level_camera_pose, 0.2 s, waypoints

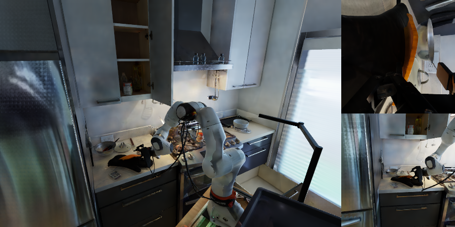R -289 762 1163, -87 37 33, -27 -91 32, 53. Camera 870, 0 33 94, 100 0 0
R428691541413537533473409532053

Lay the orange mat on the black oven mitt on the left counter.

R433693539415542532469411534087
